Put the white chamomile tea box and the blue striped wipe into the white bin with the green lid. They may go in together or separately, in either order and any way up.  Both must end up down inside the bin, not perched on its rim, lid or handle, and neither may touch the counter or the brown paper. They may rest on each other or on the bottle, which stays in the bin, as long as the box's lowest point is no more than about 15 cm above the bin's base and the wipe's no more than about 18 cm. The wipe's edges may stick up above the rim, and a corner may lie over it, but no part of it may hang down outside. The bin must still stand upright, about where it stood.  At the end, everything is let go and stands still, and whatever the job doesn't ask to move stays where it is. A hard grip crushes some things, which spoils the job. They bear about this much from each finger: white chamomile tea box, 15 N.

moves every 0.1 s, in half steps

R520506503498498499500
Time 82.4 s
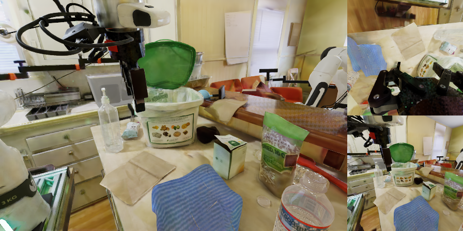C521 R476534353497597525459476588089e360455322

R539512508496496499500
R568520514494494498500
R592526520490490497500
R597526519490490497500
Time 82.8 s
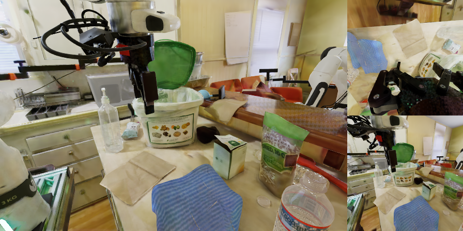C521 R482537355497597522457479588089e366453324

R605528520488490498500
R609526518488488498500
R607524517490488497500
R609524518491488498500
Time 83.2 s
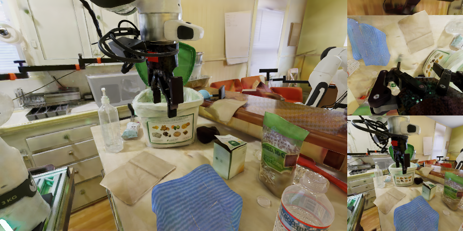C521 R494541357497599516453484587089e380450330

R610524519493490497500
R609524521493490497500
R611524522493490497500
R613524522493490497500
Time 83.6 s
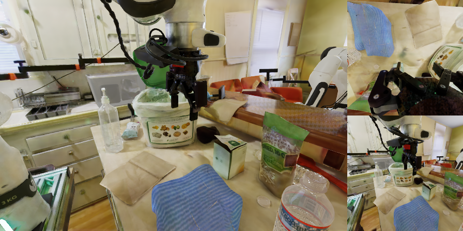C521 R507545360497599511449489585089e394450337

R611524522493490497500
R612524523493490497500
R612526523493488497500
R609524523493490497500
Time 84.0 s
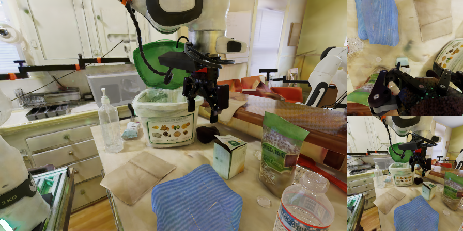C521 R520549362497600506445494583089e406453343

R605522522494490495500
R595518519495490496500
R583514518497492498500
R572510516497494498500
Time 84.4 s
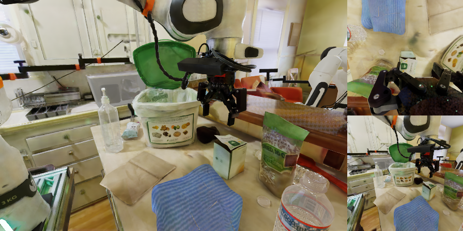C521 R532553364499600502442498581089e417457349

R558506513498494499500
R541500510
R532498508
R528496507500496500500
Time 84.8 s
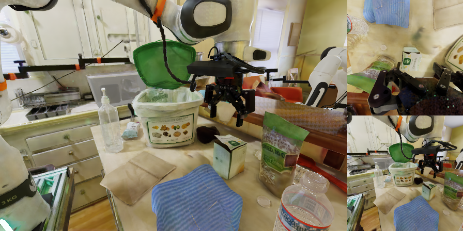C521 R538555366500600500440500580089e422460351

R526496506
R526498506
R526500506
R523500506502496501500
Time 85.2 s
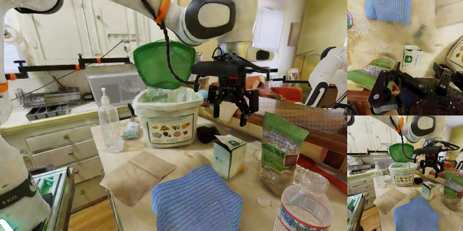C521 R540555366500600499440501580089e424462352

R519498505
R513496503
R509494502
R507492501
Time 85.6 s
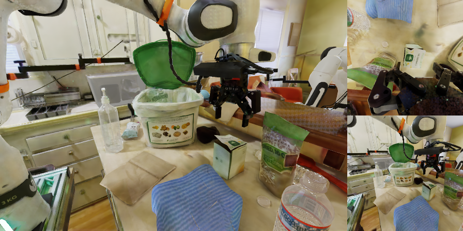C521 R542556367500600498439501579089e425463353

R506492502
R504494501
R504496501
hold
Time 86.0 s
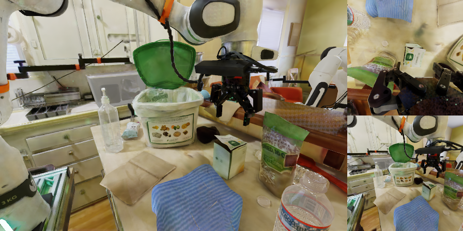C521 R542555366500600500439500579089e426463353

hold
hold
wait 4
R500518500
R500536500
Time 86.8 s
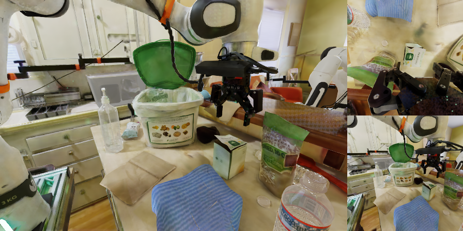C521 R542556367499600500439499579089e427464353

R503560500500502500500
R506574499
R506568499500504497500
R506562499
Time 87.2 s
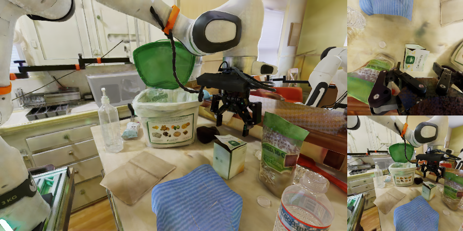C521 R543564367497600500439499579089e429466354

R503550500
R502540501
R500534500
R500524500
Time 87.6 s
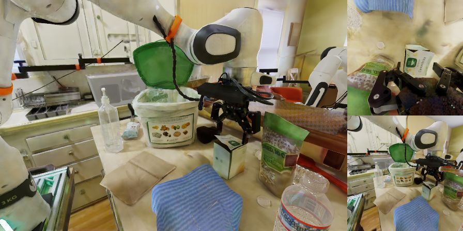C521 R543570367497600499440499580089e431467355

R500520500
R500520500
R500522500
R498524499
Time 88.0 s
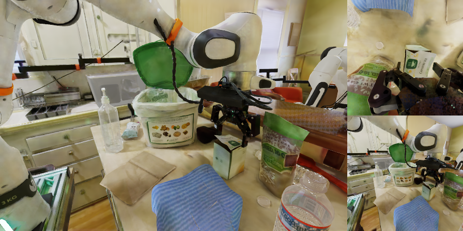C521 R543573367497600499440499580089e432468356

R500526497
R500520497
R500514500
R500508500
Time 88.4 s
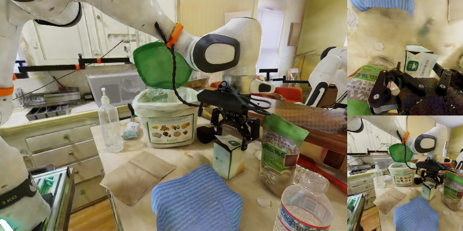C521 R543575367497600499440499580089e432468356

R500504500
R500504500
R500504500
R497504500
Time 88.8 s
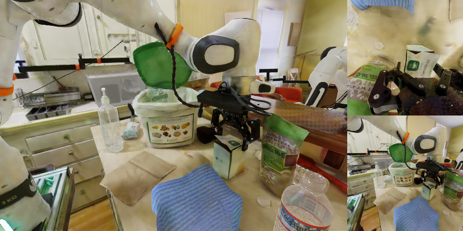C521 R544575367499600499440500580089e432468356

R496502499
R494498501
R494494501
R494492501
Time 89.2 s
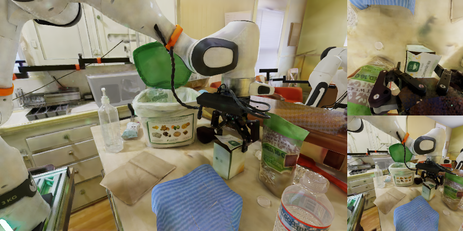C521 R543576367499600500440500580089e432468356

R496492502
R497496500
hold
hold
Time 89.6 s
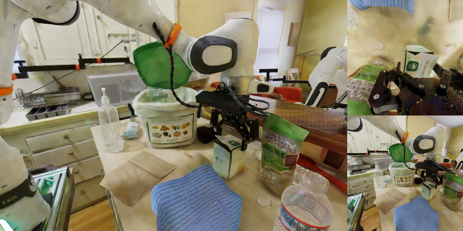C521 R543575367500600500440500580089e431467355

hold
hold
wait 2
R503500500500500500477
R503500500500500500477
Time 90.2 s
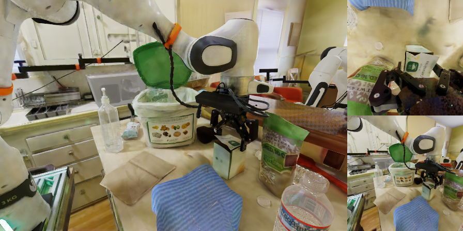C521 R543575367499600500440500580081e431467355

R503500500500500500480
R503500500500500500490
hold
hold
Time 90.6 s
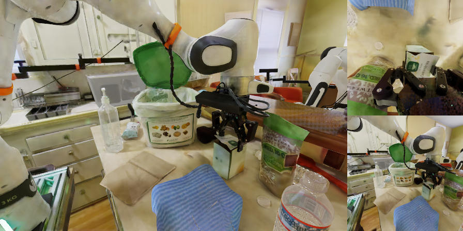C521 R543575367500600500440500580066e431467355

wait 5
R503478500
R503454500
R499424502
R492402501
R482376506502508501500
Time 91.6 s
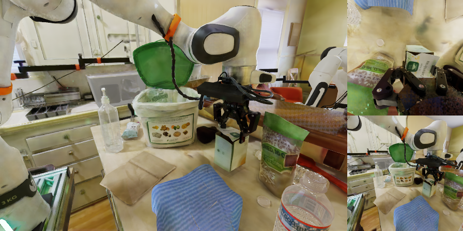C521 R544567368500600502440499580066e429466355

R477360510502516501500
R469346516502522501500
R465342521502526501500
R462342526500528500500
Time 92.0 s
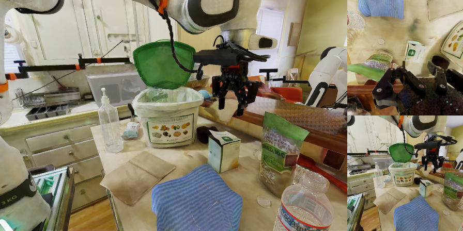C521 R542545372501600506446495584066e423461352

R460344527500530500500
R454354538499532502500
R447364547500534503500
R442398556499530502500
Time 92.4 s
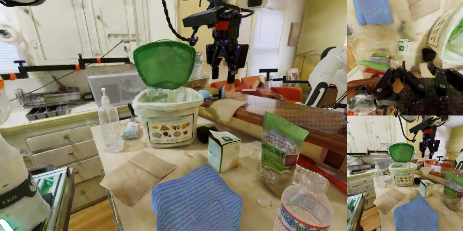C521 R536523380502599510458492590066e417458350

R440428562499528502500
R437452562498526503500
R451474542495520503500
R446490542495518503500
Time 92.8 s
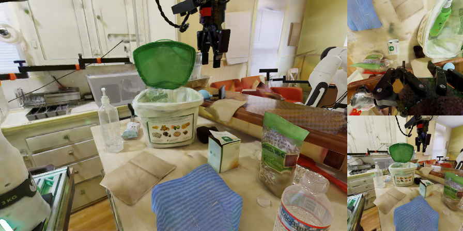C521 R530514391503599513467489594066e412456350

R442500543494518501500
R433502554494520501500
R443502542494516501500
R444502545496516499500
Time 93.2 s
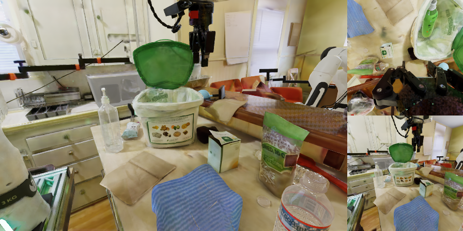C521 R522513401502599514472487595066e409454350

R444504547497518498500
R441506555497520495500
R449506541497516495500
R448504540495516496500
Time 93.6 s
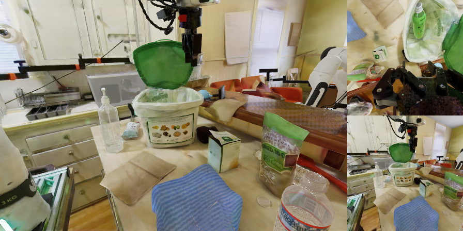C521 R515513411502599515478486597066e405453350

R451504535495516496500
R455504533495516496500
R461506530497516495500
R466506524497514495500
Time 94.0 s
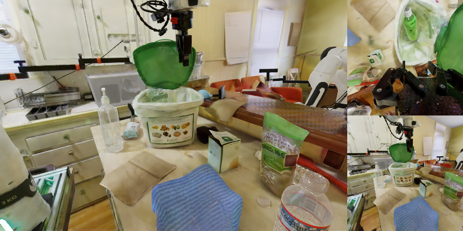C521 R510513418503599516483485597066e402453350

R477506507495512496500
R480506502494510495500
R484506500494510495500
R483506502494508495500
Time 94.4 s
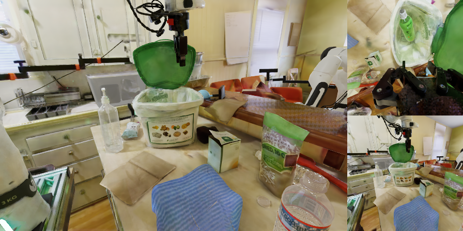C521 R507513421503599516485484598066e401452349

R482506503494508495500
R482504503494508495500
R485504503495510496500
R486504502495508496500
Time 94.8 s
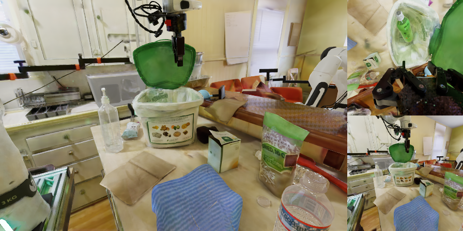C521 R505513424504599516487484598066e400452350

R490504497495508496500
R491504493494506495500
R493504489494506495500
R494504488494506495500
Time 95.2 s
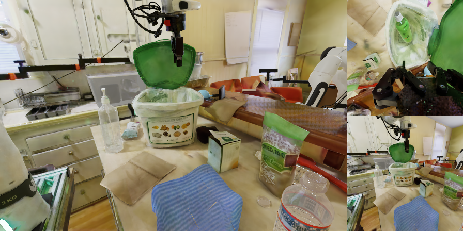C521 R505513424504599517487484598066e400452349

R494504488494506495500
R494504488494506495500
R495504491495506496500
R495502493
